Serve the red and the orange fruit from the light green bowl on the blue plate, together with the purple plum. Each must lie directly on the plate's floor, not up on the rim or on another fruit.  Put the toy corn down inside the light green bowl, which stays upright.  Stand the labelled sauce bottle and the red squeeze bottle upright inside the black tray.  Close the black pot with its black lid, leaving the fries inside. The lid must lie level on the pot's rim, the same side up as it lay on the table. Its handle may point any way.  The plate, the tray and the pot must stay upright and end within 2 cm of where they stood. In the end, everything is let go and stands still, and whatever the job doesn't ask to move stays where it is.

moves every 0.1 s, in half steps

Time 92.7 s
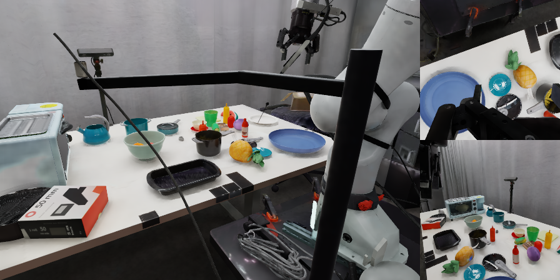C522 R575530487488597477402484484088e592459384

R492516518502500499467
R483534539504500499467
R473552558506498498471
R465564570507498497482
R460568574507498497492
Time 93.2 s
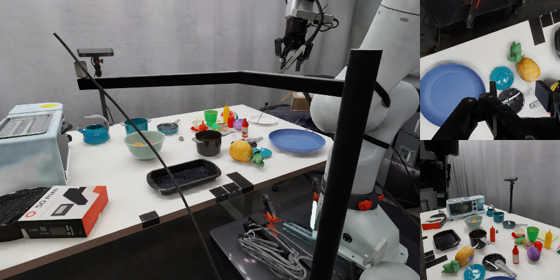C522 R573537495490597479402487483055e590459390

R467554558
R467550558504500500500
R467548563506500500500
R464552572508500499500
R469540562506500500500
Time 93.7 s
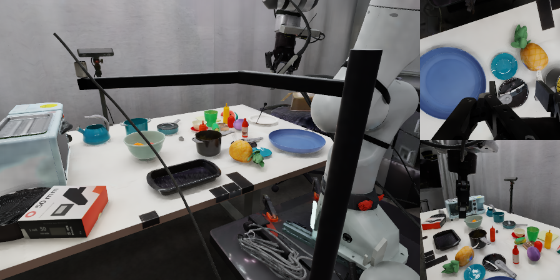C522 R568548505493598483402490482055e587459399

R466544565506500500500
R465546570507500502500
R461552576507500502500
R467542565
R466544567506500500500
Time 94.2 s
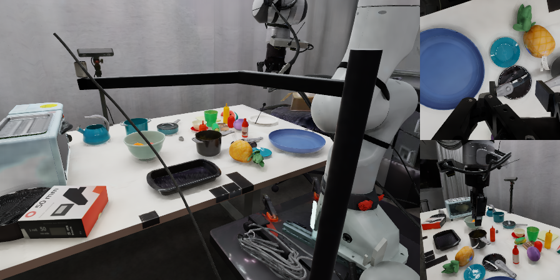C522 R563557515494599486402492481055e582461409

R464546572506500500500
R462552578508498499500
R466542565
R466546567506500500500
R464548572506500500500
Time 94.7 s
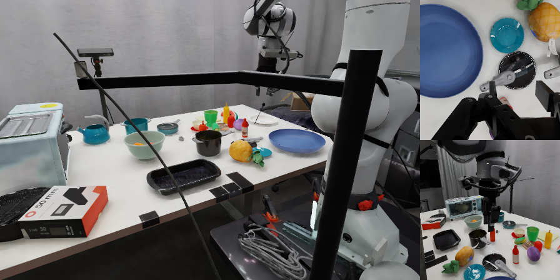C522 R559566526497599489402494479055e577464419

R463554579507500502500
R466544567507500502500
R467548569506500500500
R464550572506500500500
R461554580508500499500
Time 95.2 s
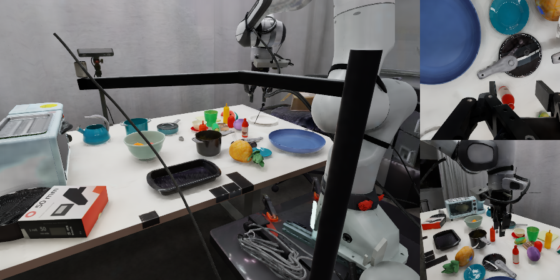C522 R554575535498600492402496478055e573469428

R466544567506500500500
R465548570506500500500
R465546570507502502500
R467544569507502502500
R469542562506502500500
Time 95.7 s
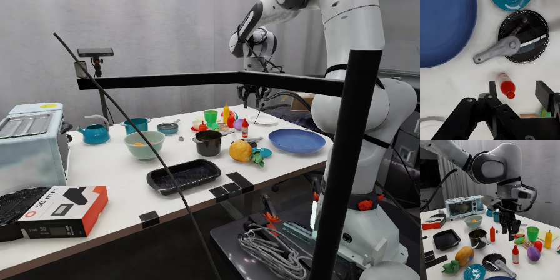C522 R550584546500600496403499477055e569475437

R473532552
R475526546
R478518541
R480516536505504502500
R482514531505504502500
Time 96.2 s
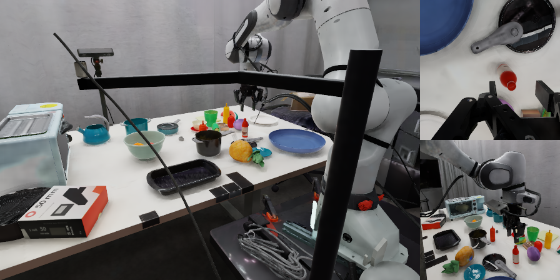C522 R547590553501600498403500476055e566481443

R482512526503504503500
R482512526
R482512526503504503500
R484510524
R486508519
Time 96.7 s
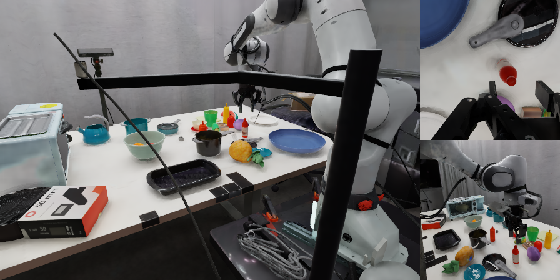C522 R546592555501600498403501476055e565483445

R489504515
R490500513
R489500511
R489500511
R492500507
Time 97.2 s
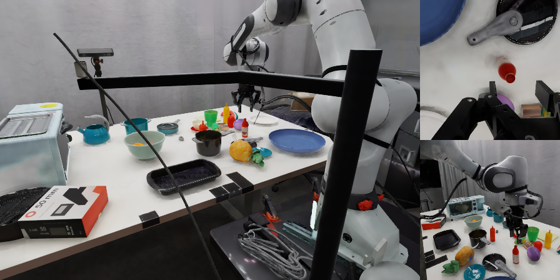C522 R545592556500600499403500477055e565484446

R496502506
R497502503
hold
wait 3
R504524499
R504550499
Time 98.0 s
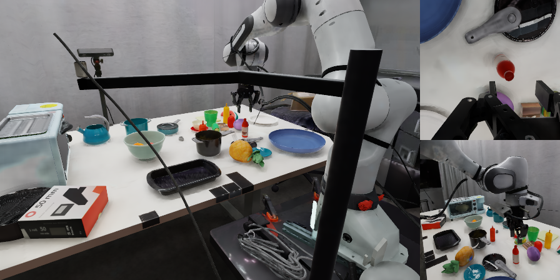C522 R544594557500600500402500478055e564485447

R506576498
R505590496
R506586493
R504572494
R504554494
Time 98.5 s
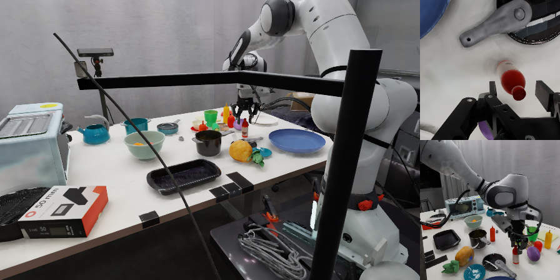C522 R544609558500600500402500479055e563491452

R503542492
R503532492
R503526492
R503518492
R503514492
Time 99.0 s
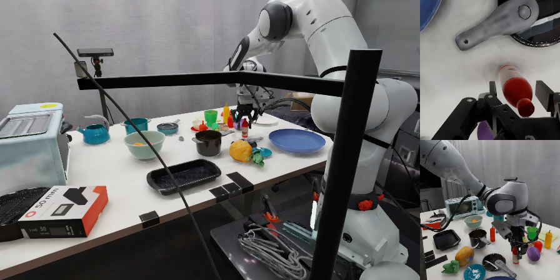C522 R544615558500600500402500479055e562494453

R503508492
R503506492
R503504492500494500460
R503502492500494500460
R503502492500494500460
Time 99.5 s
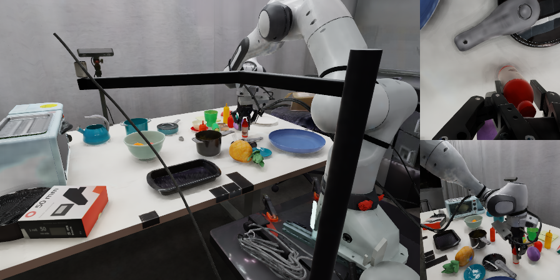C522 R544615558500600500402500479036e562494454

R503502492500494500460
R503502492500496500468
R503500492500498500470
R503500492500498500470
R503500492500498500470
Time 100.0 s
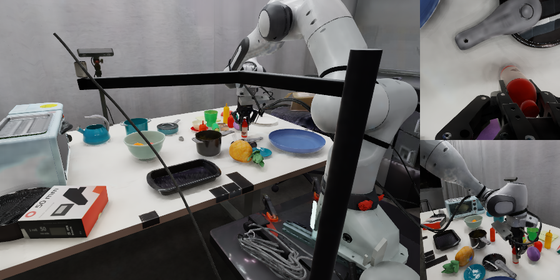C522 R544616558500600500403500477030e562494454

R503500492
R503502492
R503502492
R502502495
R501482497
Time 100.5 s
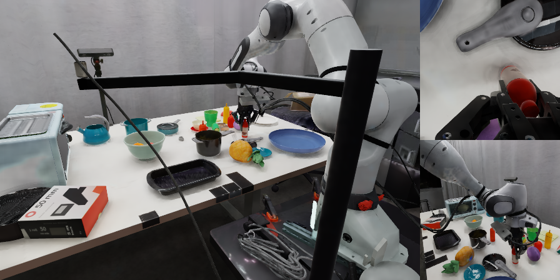C522 R545615557500600500403500477030e562493453

R499462498
R499426498
R498390501
R499382498
R503388497
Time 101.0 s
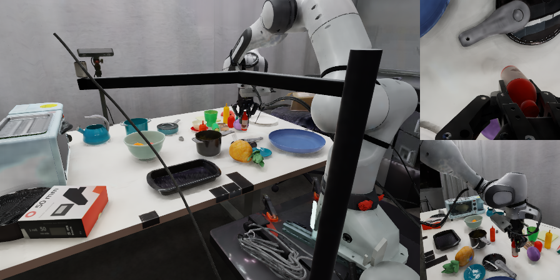C522 R544604557498600501403498477030e564489450

R507424497
R510456498
R510480498498500494490
R511490500497500493490
R509490501497500493490
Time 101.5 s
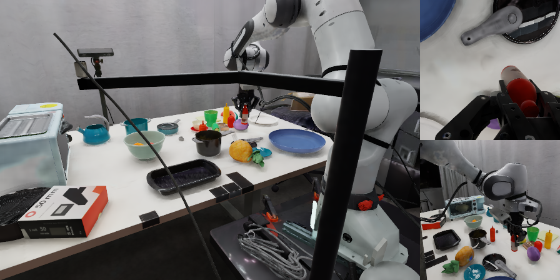C522 R544598556497600501403497477030e565485447

R508488503500500494490
R507486506
R502488506
R500490504
R497494503
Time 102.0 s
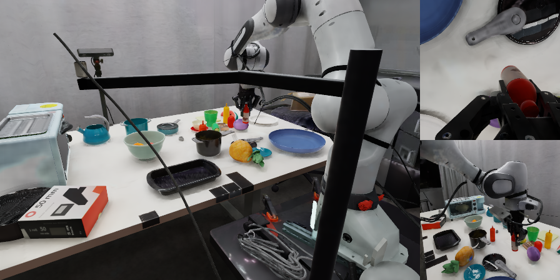C522 R545597557500600500403500476030e565485447

R497498503
hold
hold
R501504502
R501504502
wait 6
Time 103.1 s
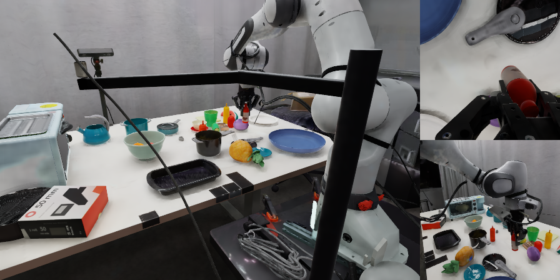C522 R545596557500600500403500477030e564485447

hold
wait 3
R488486481500498500490
R479474459500496500490
R467468433500494500490
R459462409498492501490
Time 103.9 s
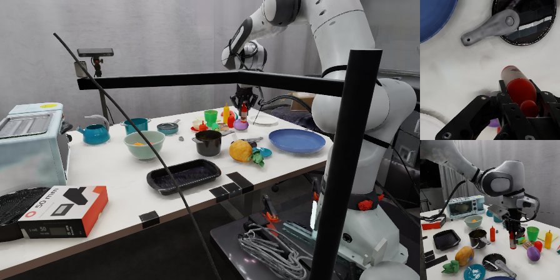C522 R542596555500600500403501476030e564484446

R459462391498492501490
R474470412500494500490
R477476408501494502490
R473482405503492501490
R468484397503492503490
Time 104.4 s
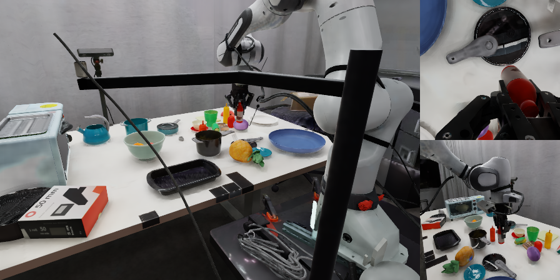C522 R535591541501600498404501471030e564476436

R474488418503494503490
R472486414503494503490
R471488410505494502490
R467488401505492502490
R474490418505494502490
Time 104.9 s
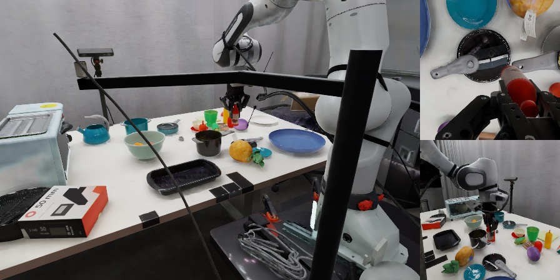C522 R528590527501600498406501466030e565471428

R473488416505494502490
R472488412505492502490
R468490403505492502490
R475490422505494502490
R474490418506494504490
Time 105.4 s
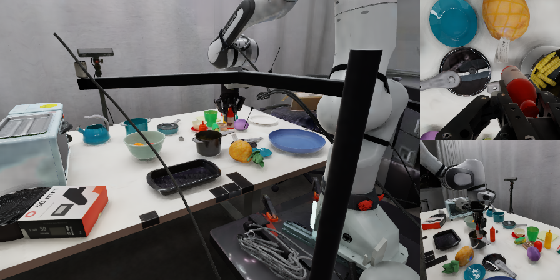C522 R521589514502600498407501462030e566467421

R474488413506492504490
R469488405503492503490
R478490423503494503490
R475488420505494502490
R474490418506494504490
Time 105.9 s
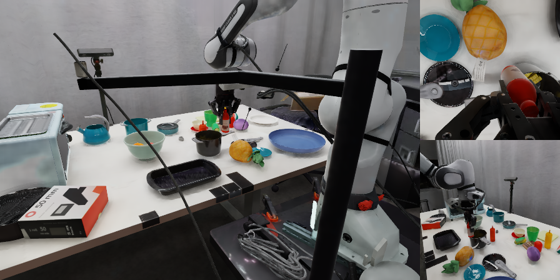C522 R515588502502600497409500459030e568464414

R469490407506492504490
R479492425506494504490
R477490421505494502490
R476490419505492502490
R470490409505492502490
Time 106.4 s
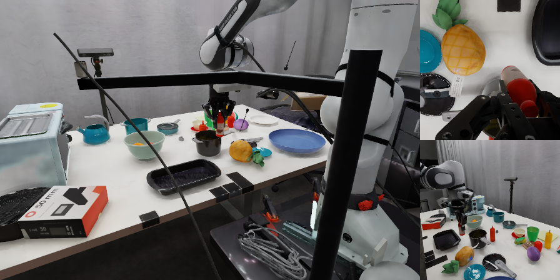C522 R510588490502600497411500455030e570462409

R479492426506494504490
R479492425506494504490
R477492421506494504490
R471492410506492504490
R480492428506494504490
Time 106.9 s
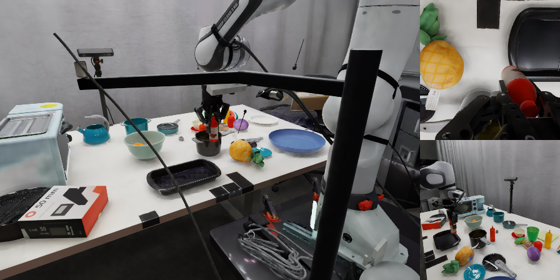C522 R502587475502600498413500451030e572460403

R479496426506494504490
R478498423504494505490
R472502412503492503490
R479502431504494505490
R479516431504496505490
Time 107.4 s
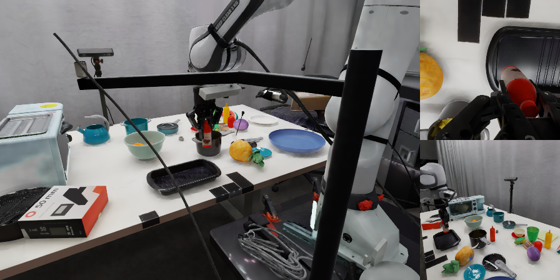C522 R496587463502600498416501446030e573460399

R480532433504498505490
R478544427504498505490
R483566440
R490582459
R497590477
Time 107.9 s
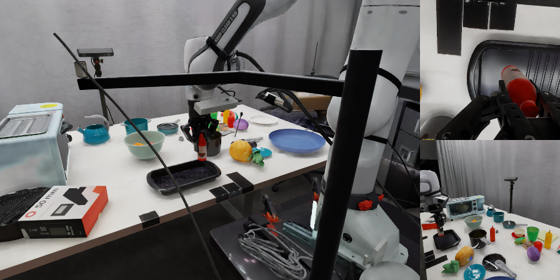C522 R492596453501600499416501445030e570460400

R503576490
R502566495
R500554496
R501546497
R503538497
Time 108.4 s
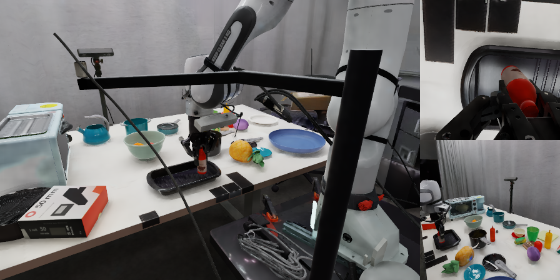C522 R492608452501600499416501445030e563463406

R503532497
R506522498
R506518498
R506518498
R504518500
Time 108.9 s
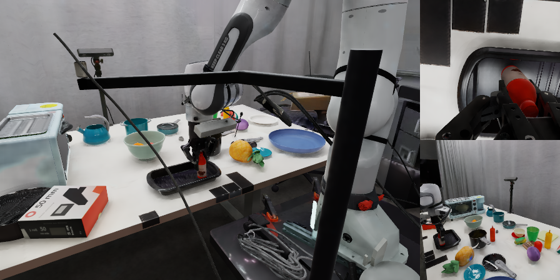C522 R492612452501600499416501445030e560464408

R506522500
R506518500
R506514500
R506508500
R506504500
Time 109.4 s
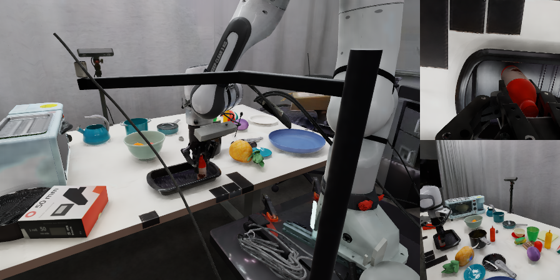C522 R492614452501600499416501445030e559465409

R504500500
R504500500
R506500500
R508500499
R506500500
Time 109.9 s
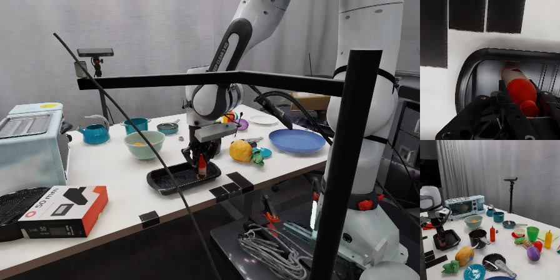C522 R492614452500600500416500445030e559465409

R506498498
R506498498
R506498498
R506498498
R504498499
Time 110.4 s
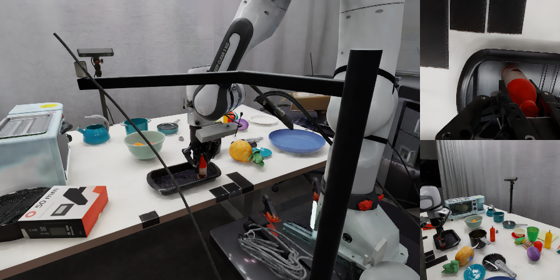C522 R492614452500600500416500446030e559465409

hold
hold
hold
hold
R500500500499500498517
R500500500499500498517
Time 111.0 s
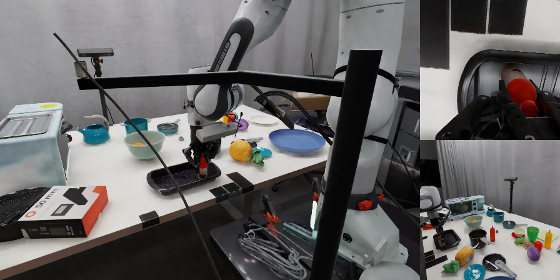C522 R493614452500600500416500445034e559464409

R500500500497500499517
R498500501498500501509
R498498501
hold
hold
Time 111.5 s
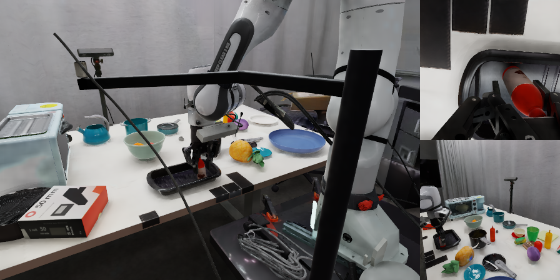C522 R493614452500600500416500446047e560464409

hold
hold
hold
R497498497
R497470499
R497440499
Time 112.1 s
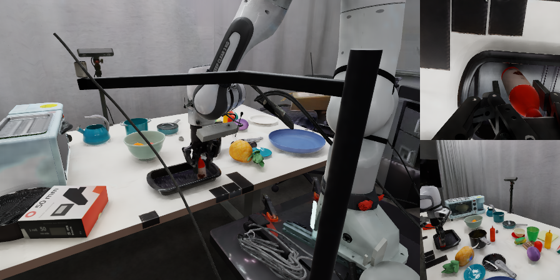C522 R493613452500600499416500445047e561464408

R487396510
R477364518
R449364540503492503520
R427380559506486504520
R417428567507482506516
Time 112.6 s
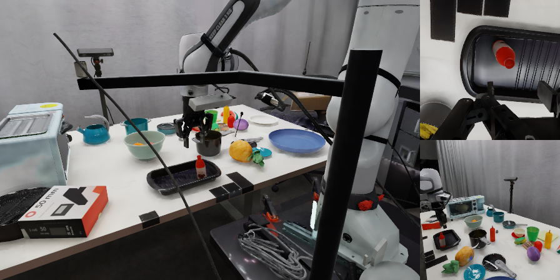C522 R485590457498600501419499442064e568461401

R413472569504482505506
R416504570503482503500
R432522557503486501500
R431528560504484500500
R427528566504482500500
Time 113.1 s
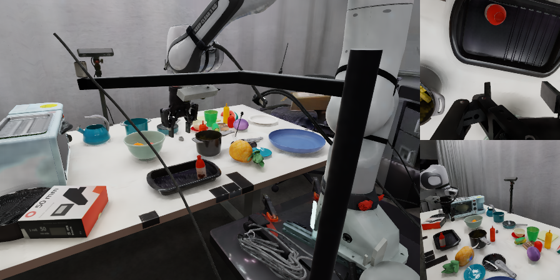C522 R474586465494600502424497435067e563463406

R417524574507480502500
R431524566507484502500
R430526567507484502500
R427526570509484501500
R418526576510482503500
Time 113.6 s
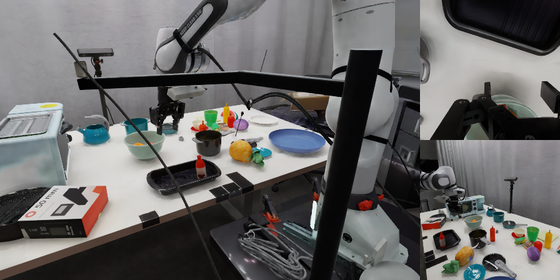C522 R460587475490599504432496426067e555468414

R431526566509484501500
R430528567509484501500
R427528570509482501500
R418528576510480503500
R433528565507484502500
